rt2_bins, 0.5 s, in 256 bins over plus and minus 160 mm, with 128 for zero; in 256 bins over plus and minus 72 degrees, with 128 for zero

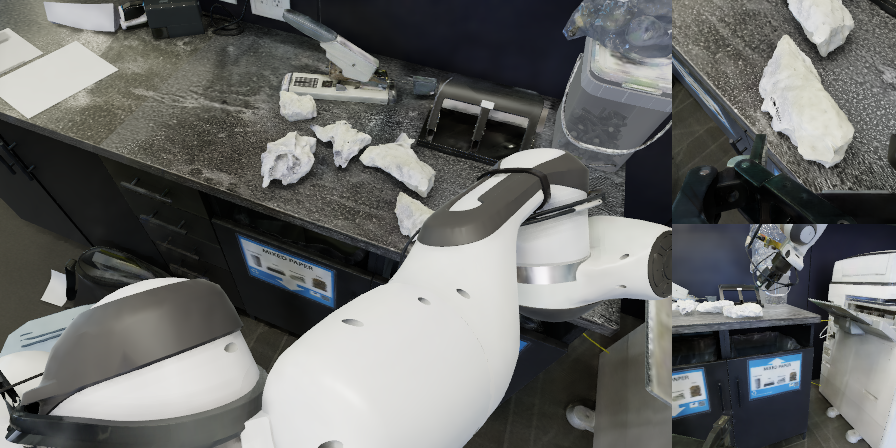R 706 12 129, 11 68 -73, 99 -15 1, 88. Camera 271 -220 749, 32 49 -81, 84 -54 1

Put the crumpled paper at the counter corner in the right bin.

0 132 116 126 128 128 134 0
